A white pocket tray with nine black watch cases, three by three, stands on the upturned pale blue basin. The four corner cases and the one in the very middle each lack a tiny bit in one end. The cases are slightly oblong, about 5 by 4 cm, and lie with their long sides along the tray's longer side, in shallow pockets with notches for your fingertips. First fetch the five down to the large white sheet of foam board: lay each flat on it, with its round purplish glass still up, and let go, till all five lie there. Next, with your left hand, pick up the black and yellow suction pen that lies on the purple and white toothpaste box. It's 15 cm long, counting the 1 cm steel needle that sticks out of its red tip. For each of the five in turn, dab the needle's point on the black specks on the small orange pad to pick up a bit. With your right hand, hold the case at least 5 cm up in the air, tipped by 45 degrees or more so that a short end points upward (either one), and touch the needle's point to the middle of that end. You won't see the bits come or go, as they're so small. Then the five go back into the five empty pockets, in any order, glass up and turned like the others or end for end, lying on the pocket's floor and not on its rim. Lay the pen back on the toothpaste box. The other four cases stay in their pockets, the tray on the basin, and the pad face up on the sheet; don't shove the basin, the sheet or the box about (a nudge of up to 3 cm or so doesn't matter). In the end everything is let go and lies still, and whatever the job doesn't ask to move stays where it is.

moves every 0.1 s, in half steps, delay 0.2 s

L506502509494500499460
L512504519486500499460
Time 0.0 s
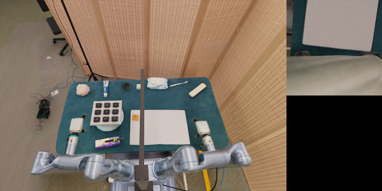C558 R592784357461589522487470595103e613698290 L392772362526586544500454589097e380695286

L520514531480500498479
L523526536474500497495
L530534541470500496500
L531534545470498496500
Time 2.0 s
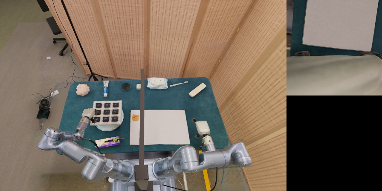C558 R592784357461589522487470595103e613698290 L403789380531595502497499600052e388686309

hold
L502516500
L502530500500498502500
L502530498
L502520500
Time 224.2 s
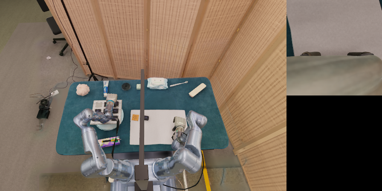C558 R556799368454588510521500598056e574708341 L438793415517598501502498600040e421694339

L500506500
hold
hold
hold
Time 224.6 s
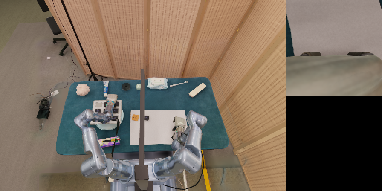C558 R556799368454588510521500598056e574708341 L439795415517598501502498600040e421696339

hold
L500500498500500498514
L500498498500500498505
L500498498500500500514
L500498500500500500513
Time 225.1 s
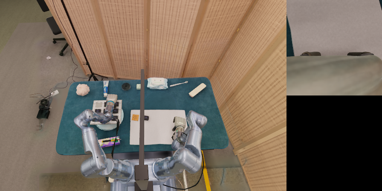C558 R556799368454588510521500598056e574708341 L438795414518598501502498600040e420696339

L502498500500500500507
hold
hold
hold
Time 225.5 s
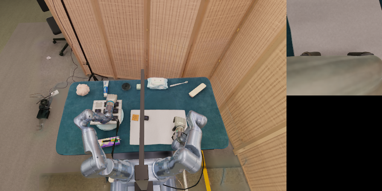C558 R556799368454588510521500598056e574708341 L438795415518598501502498600046e420695339

L502492500
L500484500
L500474500
L502468500
L519470496500502500500
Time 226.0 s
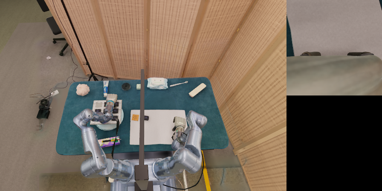C558 R556799368454588510521500598056e574708341 L439792414518598501502499600046e421693339

L537474489502504502500
L555494483
L559510482500504500500
L562522478500506500500
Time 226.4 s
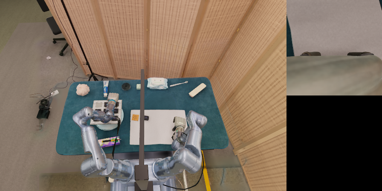C558 R556799368454588510521500598056e574708341 L445787412517599501504498600046e423690340

L562524478500506502500
L562524478500506502500
L562522478
L560522478500504500500
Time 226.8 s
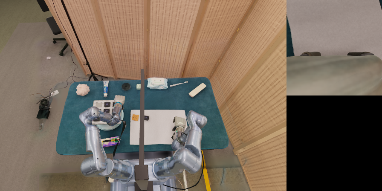C558 R556799368454588510521500598056e574708341 L458792408516599500509499600046e430693342

L561522480500506502500
L561522482502506502500
L561522482
L559524480500504500505
